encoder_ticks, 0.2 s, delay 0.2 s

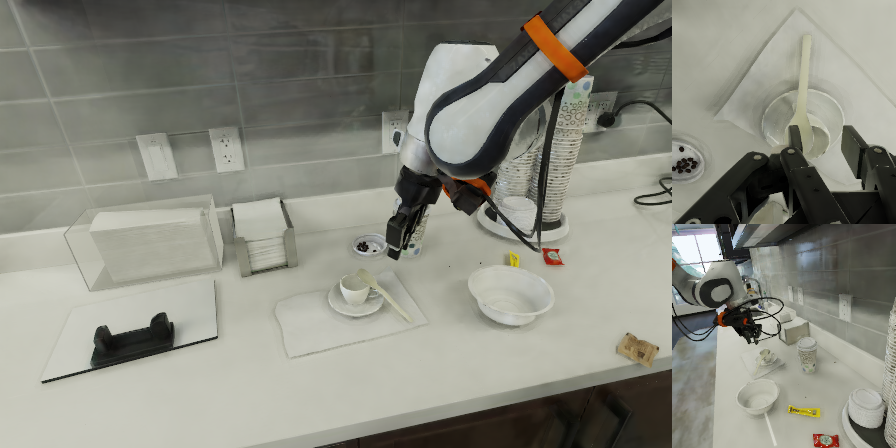R joints 0 12 6 -129 3 154 -15, 593 70 163, 22 8 -97, -31 95 1, 36. Camera 219 508 527, 69 -54 -48, -64 -77 -5
2052,2184,2112,577,2087,3802,1882,36

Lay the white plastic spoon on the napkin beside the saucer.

2048,2189,2111,582,2083,3809,1871,36
